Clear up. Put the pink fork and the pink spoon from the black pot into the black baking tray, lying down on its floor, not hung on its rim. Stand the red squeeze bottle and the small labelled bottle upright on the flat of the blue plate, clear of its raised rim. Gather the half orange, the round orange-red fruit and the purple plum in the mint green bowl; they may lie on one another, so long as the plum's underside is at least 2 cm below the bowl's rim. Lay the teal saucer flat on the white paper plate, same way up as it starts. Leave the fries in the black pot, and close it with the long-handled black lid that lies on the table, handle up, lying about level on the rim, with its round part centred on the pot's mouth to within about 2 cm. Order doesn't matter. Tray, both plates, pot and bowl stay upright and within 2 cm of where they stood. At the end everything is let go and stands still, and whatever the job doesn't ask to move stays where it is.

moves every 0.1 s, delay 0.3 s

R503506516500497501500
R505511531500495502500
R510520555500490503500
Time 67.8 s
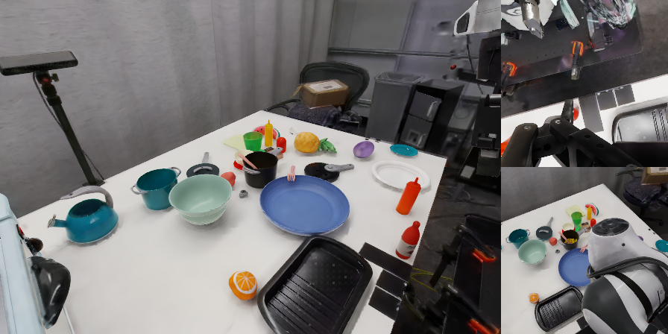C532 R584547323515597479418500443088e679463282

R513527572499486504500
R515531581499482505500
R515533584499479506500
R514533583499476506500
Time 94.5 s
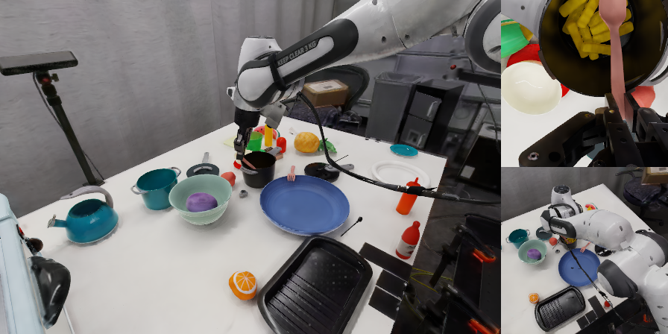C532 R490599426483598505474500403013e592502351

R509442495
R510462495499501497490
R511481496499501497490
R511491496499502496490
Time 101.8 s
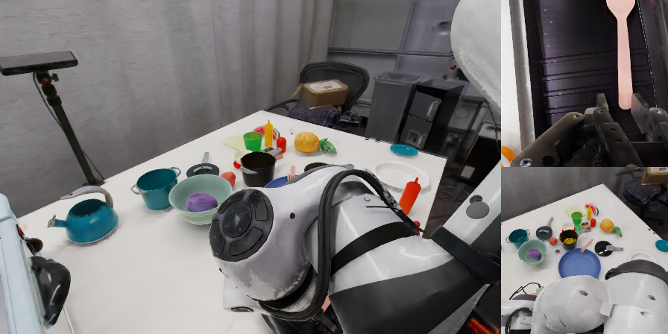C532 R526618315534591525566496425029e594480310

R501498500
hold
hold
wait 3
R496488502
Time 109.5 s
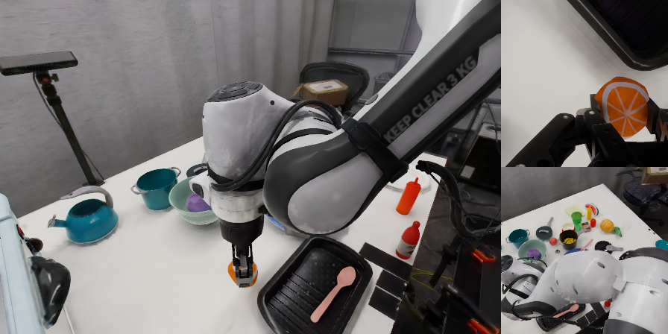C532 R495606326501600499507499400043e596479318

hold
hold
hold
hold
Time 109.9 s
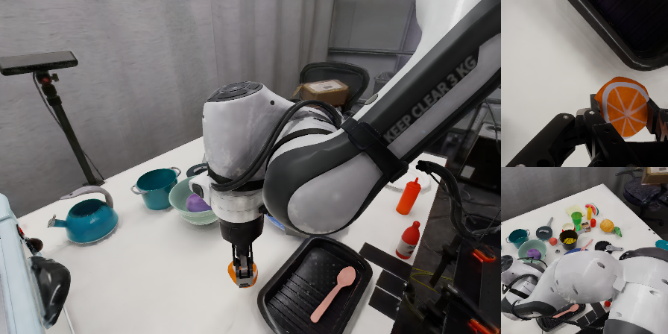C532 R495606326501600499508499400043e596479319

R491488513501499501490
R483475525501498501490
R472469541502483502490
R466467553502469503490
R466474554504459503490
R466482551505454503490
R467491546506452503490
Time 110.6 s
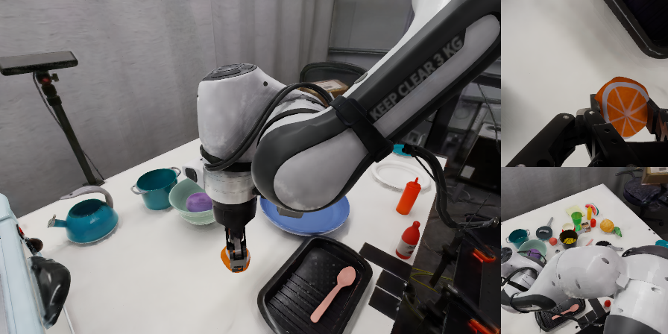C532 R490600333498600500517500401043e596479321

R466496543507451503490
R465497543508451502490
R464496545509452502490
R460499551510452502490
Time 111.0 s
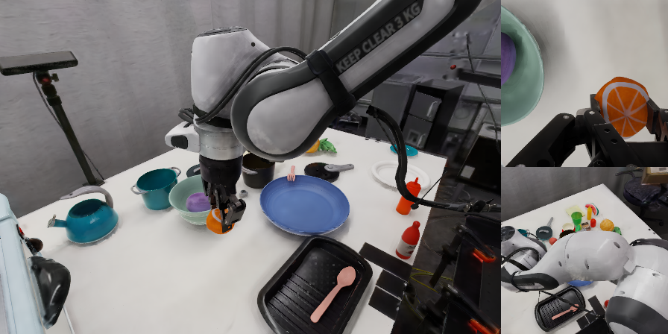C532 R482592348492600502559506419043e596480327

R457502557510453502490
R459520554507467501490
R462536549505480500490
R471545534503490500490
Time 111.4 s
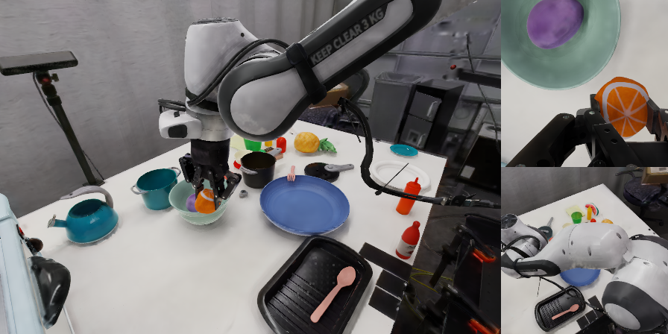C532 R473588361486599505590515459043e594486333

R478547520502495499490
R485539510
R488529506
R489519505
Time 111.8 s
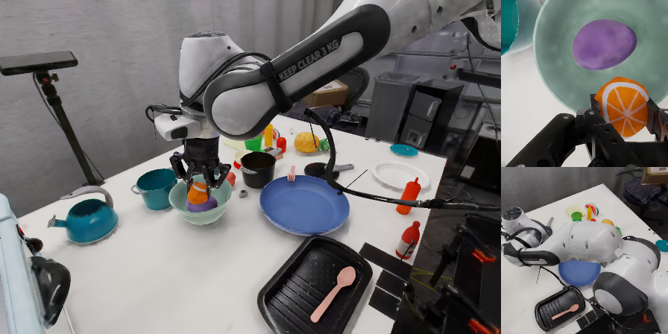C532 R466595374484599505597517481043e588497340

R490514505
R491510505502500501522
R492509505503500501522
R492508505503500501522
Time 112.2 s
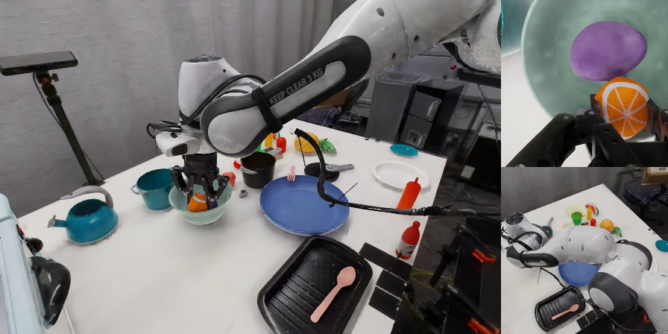C532 R465603374485599504597515482043e586504341

R493507505503500501513
R493507505
R493507505
R494507504
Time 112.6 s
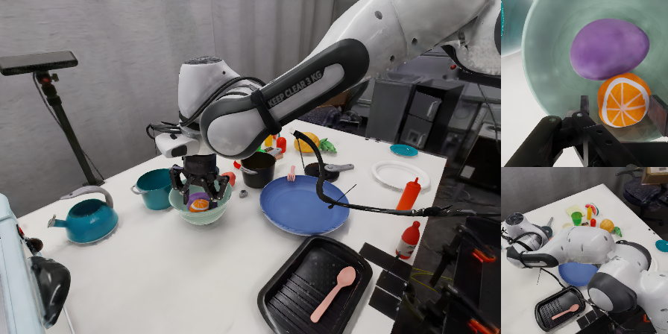C532 R464604374485599504597516482063e585504341

R495506502
R497503502
R499500501
R500498501
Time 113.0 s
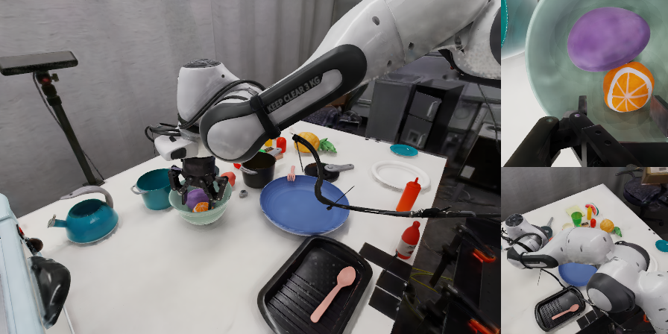C532 R463605375484599506597516484064e585506341

R501498501
R502499501
R502500500
R502500500
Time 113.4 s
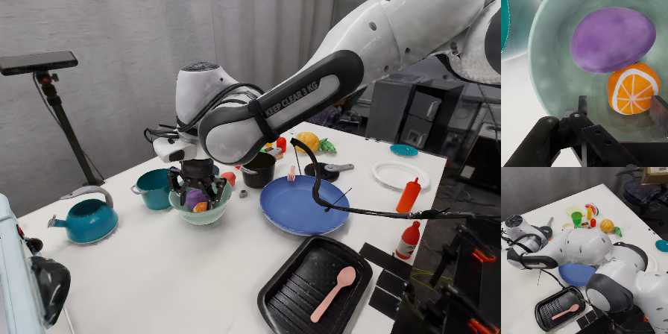C532 R462606375484598507597517483064e584507341

R502500500
R502500500
R502500500
R502500500
R502500500
R502499500
R502499499
R502499499
R502499499
R502499499
R502499499
R503485503
R505471506
R512461522499508500500
R518457537499515500500
R523468545498527500500
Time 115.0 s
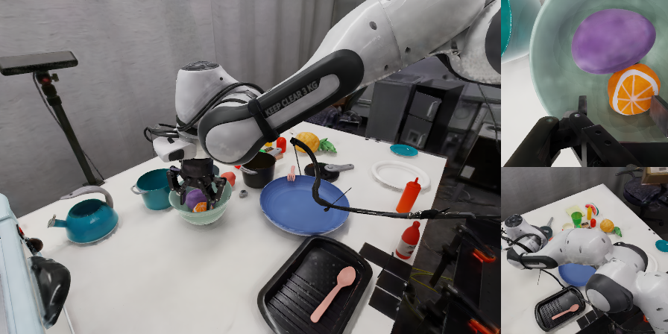C532 R462605376484598507597517483064e584506341

R524481546497536501500
R522493540497542502505
R519501535498544502505
R518504533498545503505
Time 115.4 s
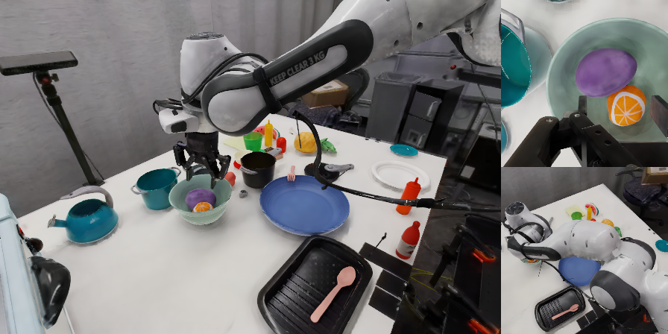C532 R467593387486598511592518466064e587502342

R516503533499545504500
R516507538499542505500
R517511544500540506500
R512520537499527505500
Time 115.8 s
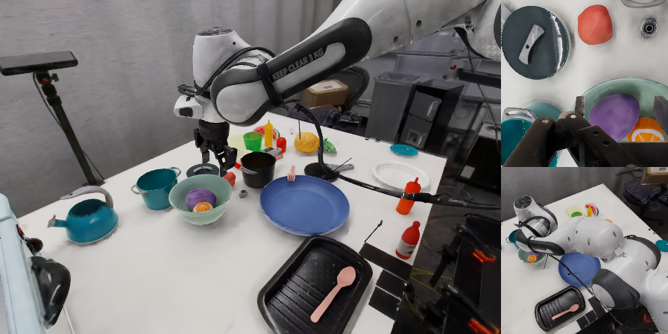C532 R474593401490598517567519429070e588501343

R506529528499515504500
R497527514499506503500
R492521506498502503500
R489512501498501503500
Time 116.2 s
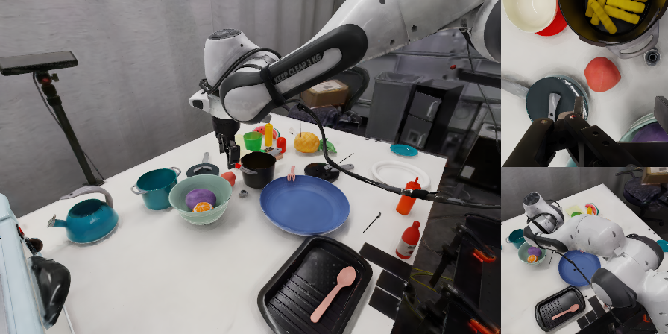C532 R482595414495597522537522410070e588501344

R488507501498500504500
R489505500498500504500
R490505500498500503500
R492506500
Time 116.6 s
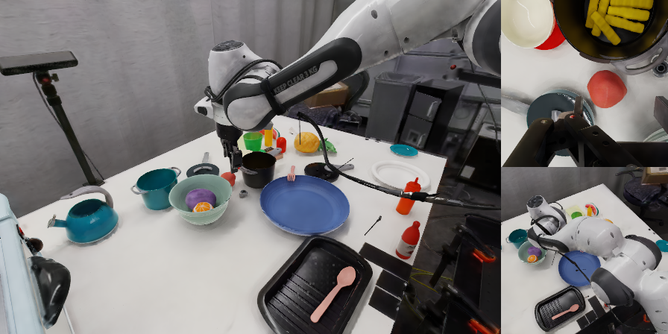C532 R483599416496597522533522408070e588504346

R494505501
R496504500
R497502500
hold
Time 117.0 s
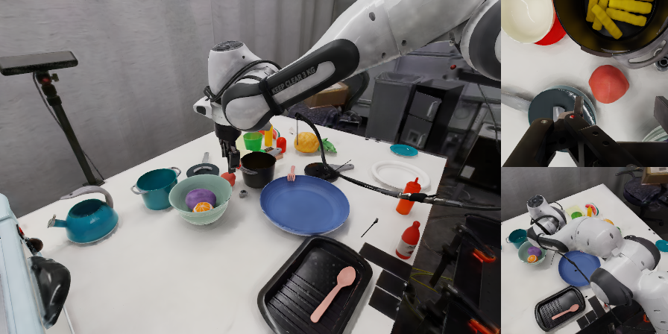C532 R481600416494597521532522408070e587505346

hold
R501498499
R502499499
R502499499
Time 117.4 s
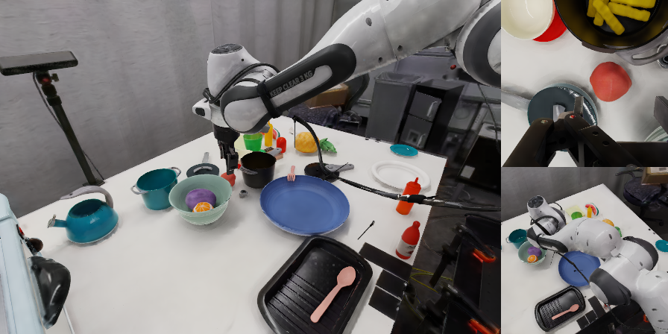C532 R480601416493598521532522408070e587507346

R502499499
R502499499
R502499499
R502499499
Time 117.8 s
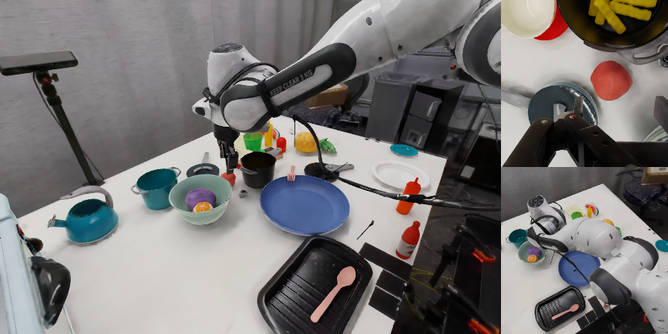C532 R480601416492598521532522408070e587507347

R501512501
R501525504
R500536507
R497542509
R494536510
R492529510
R491521509
R491516509
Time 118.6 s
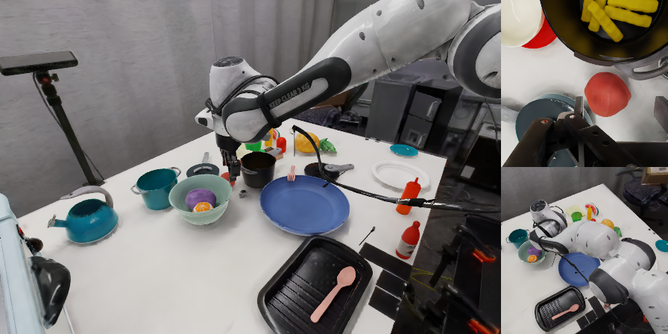C532 R482610417494598519532520408070e586511348

R491512508
R492509507
R493506505
R495504504
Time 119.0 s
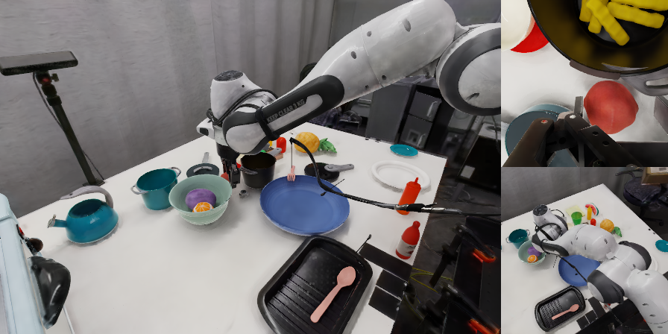C532 R481616418494598519532520408070e585517349

R495503504502500501460
R496502504502500501460
R496502504502500501460
R497503503502500501460
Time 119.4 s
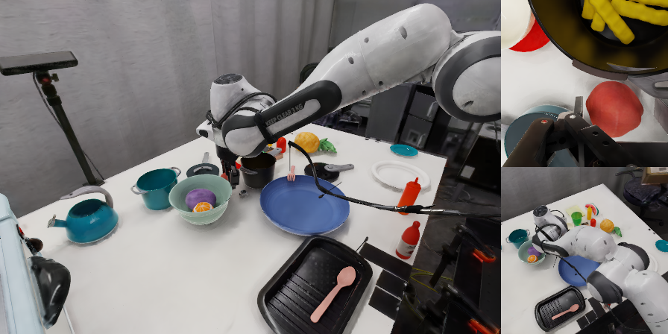C532 R480618419494598520532520408069e584519349

R498503502501500501460
R499502502501500500460
R500501502501500500460
hold
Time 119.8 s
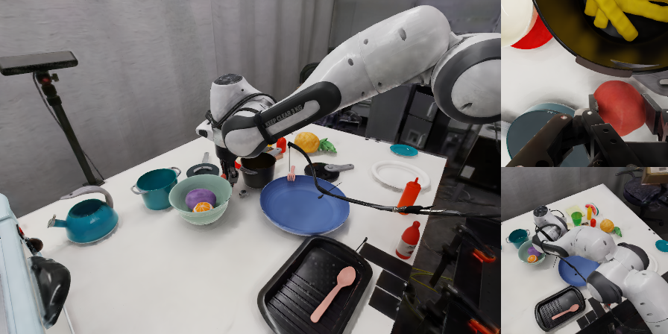C532 R479618419493598520532521408046e584520349

hold
hold
hold
R501490500
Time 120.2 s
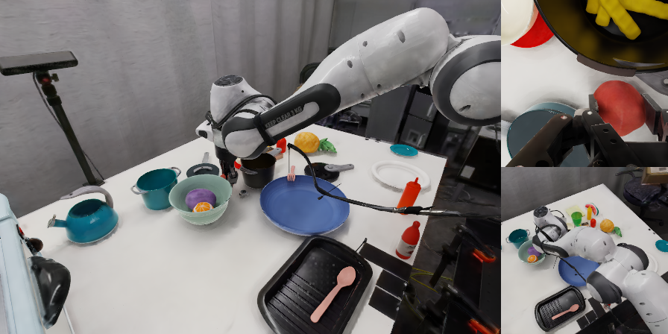C532 R479618420492598520532522408046e584520349

R501479500
R501467499
R503457498
R505463497
R508474495499500497490
R509486494499500497490
R509494493498499497490
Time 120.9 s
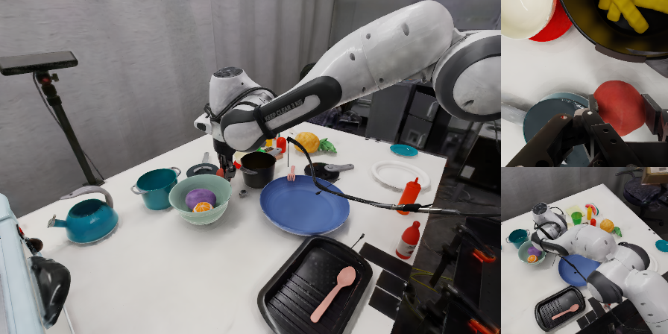C532 R477612421490597522532524408046e584518349

R509496493498499497490
R509496493498499497490
R508495493
R506495494
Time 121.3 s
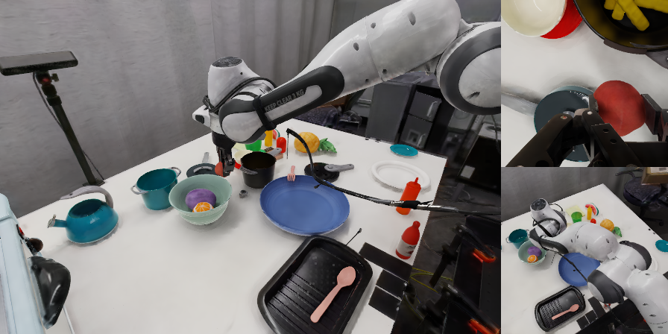C532 R477608422490597522531524408046e585516349

R504496495
R502497497
R501499498
hold
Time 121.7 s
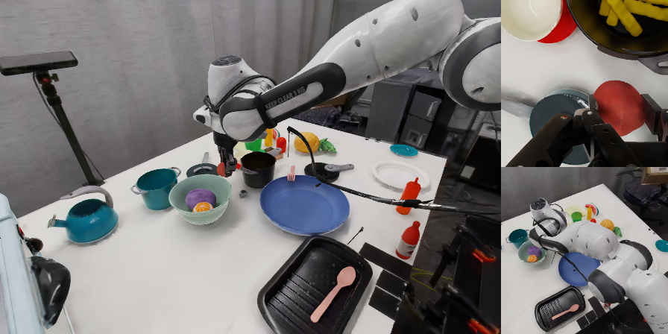C532 R479607421492597521532523408046e585515349

R499502500
R498502501
R498501501
R498501502
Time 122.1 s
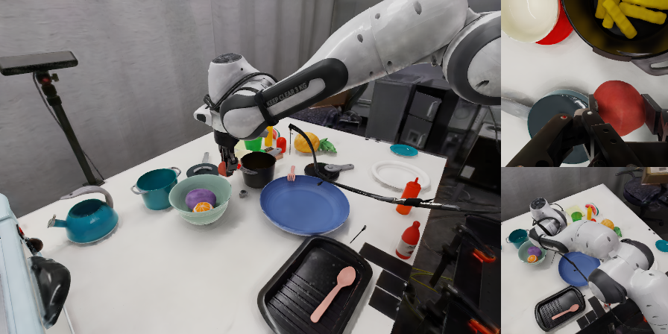C532 R480606420493598521533522408046e586513348

R498501502
R498501502
R498501502
R498501502
R498501501
R498501501
R497501501
R497482497
R496463493
R494449473497508504490
R494441454494515507490
R496451434487527511490
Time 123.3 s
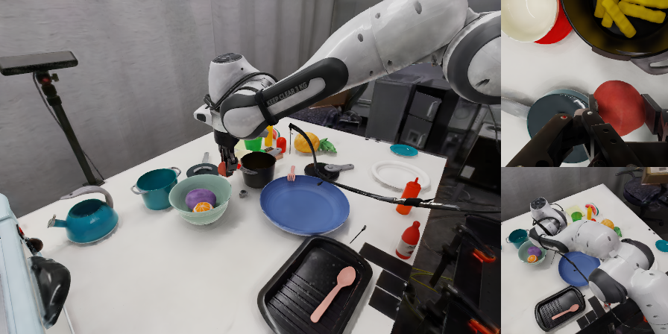C532 R479605419492598520533522408046e586512348

R499465422482535513490
R502487421481536513490
R505503424482534511490
R509526441487524506490
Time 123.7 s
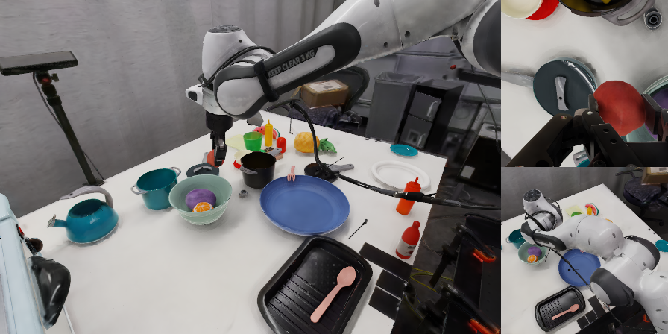C532 R473590408484598516517518403046e588503345

R511542456492515503490
R512543475496509501490
R511538488498506500490
R507527495499504500490
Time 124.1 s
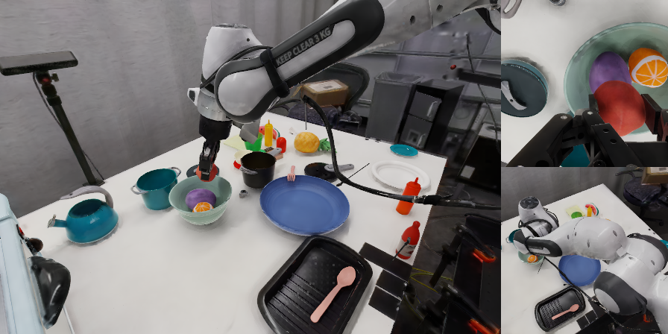C532 R470591388476597505488502401046e590494339

R504520499499504500490
R502514500499504500490
R501511500500503501490
R501507500500503501516
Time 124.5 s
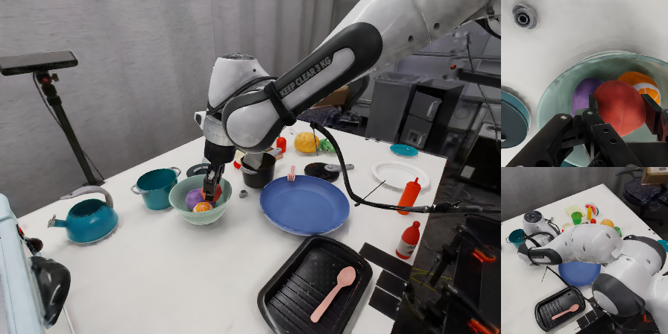C532 R472603383477597504485500401046e589495339

R502506500500503500516
R502505500499503500516
R502504500499503500508
R502503500500503500500
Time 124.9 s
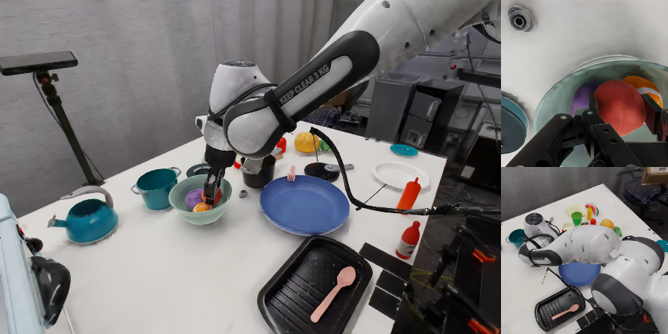C532 R472605383476597504484500401049e589496339

R502503500500503500500
R502502500
R501502501
hold
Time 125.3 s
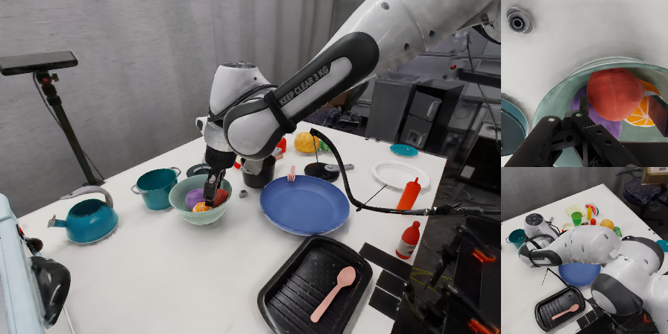C532 R472606383476597504484500401061e589496339

hold
hold
hold
hold
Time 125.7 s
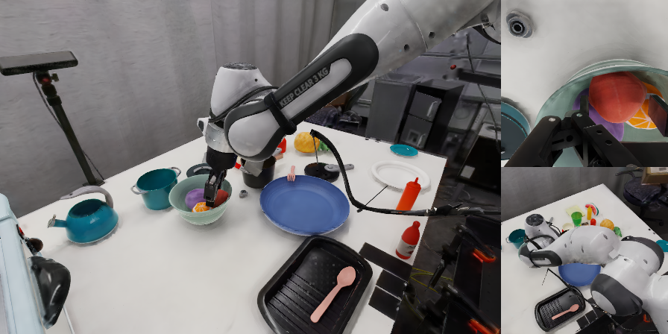C532 R473606383476597504482500402061e589496339

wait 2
R502483501
R504466502
R518451513500497500500
R534442522500494498500
R556453534503480496493
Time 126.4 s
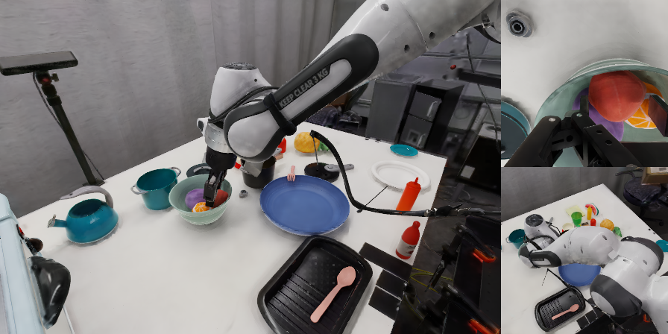C532 R472605383476597505482500402061e589495339

R571468541506467494493
R575486538507458493488
R573497533508453492494
R566502528508450492489
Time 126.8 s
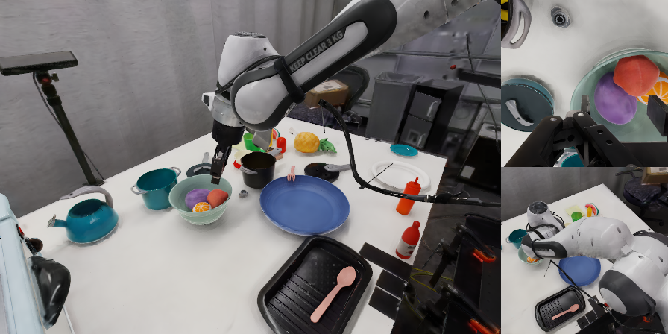C532 R479592393475597507490504401056e595488340

R560502526509449492494
R557500526509448492488
R556499527509448493493
R558498530508448493488
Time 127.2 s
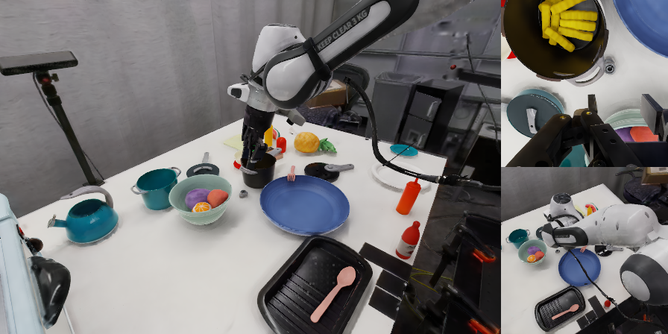C532 R498592407479598505534512407044e605482346

R560499533508448493494
R565503537507453493491
R567508540506457494500
R555515531504470496500
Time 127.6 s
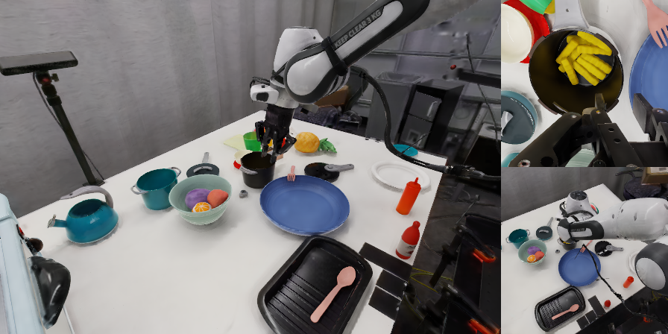C532 R514594418483598504575516436031e613480351

R540520521502481497500
R519514508501489499500
R503508501501493500500
R496501498501494501500
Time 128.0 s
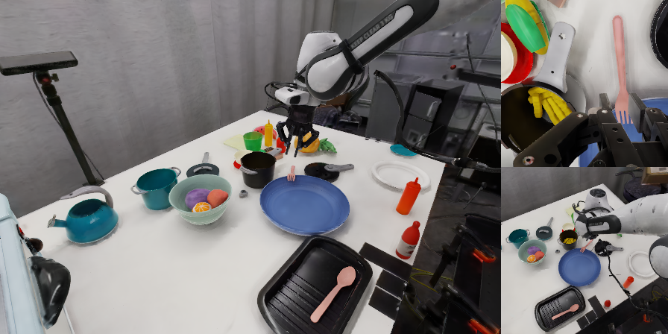C532 R534599430487599503593514467024e620480357

R495497499501495501500
R496496501502496500500
R497496502502496500500
R498496502501497500500
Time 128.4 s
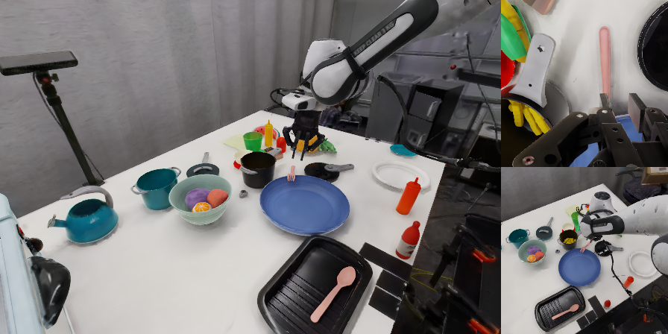C532 R537603431487599502595513471024e621480358

R499497502
R500498502
R500499502
hold
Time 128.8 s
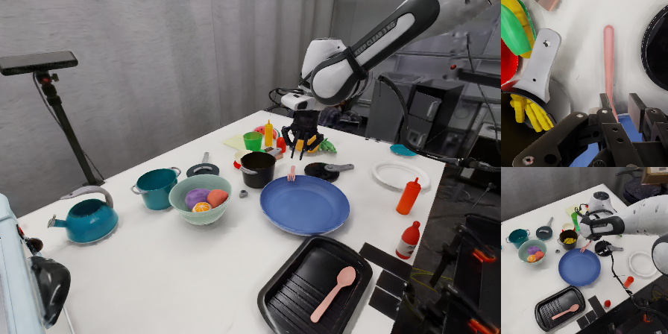C532 R536602431487599503596513474024e621480359

hold
hold
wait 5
R499514500
R497527501500499500500
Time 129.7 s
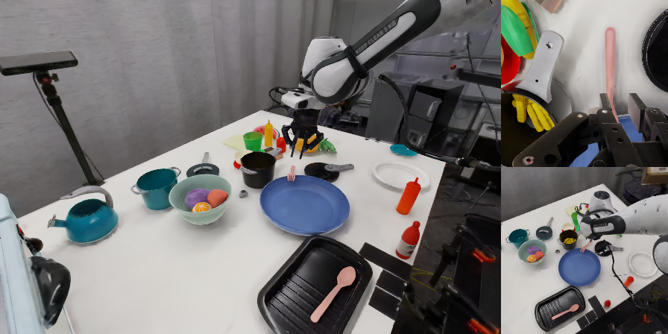C532 R536602432487599503596514475024e622481359

R495538502
R492543504
R492538505
R493530506
R494522507
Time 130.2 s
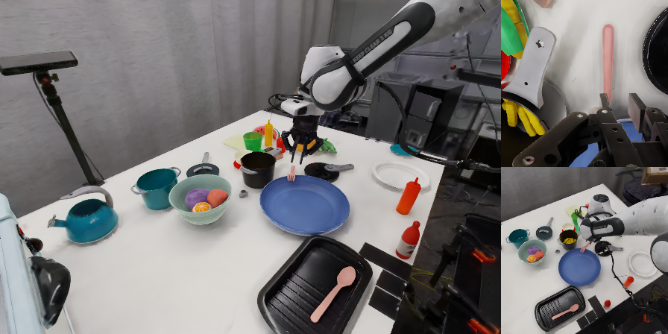C532 R536608431488599502596512476024e621483361

R494516507
R495511507
R496509506
R497506505
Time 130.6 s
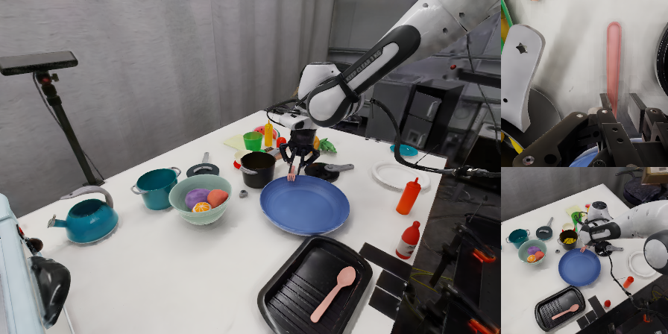C532 R535617431487599501596512477024e618489365

R498503505
R498502505502502500476
R499501505502502500476
R499501504502502500480
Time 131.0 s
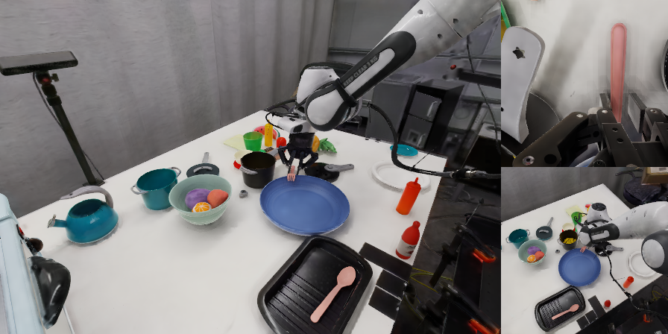C532 R534620431487599501596513477024e617491366

R499501503502501501489
R499501502501501501490
R500501500501501500490
R501501500
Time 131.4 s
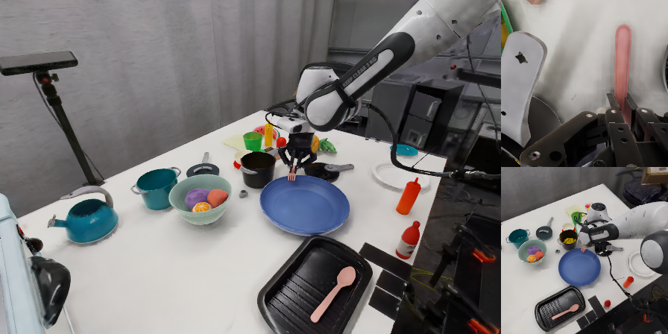C532 R534620432487599502596513476011e617491366

R502501499
R502501499
R502501499
R502494499
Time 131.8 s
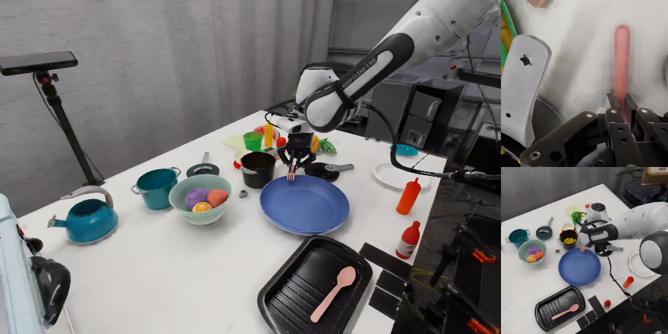C532 R534620432487599503596514476010e617491365

R502487499
R502471499
R502455499
R503458498
R504467494
R504480491
R504490489496500500490
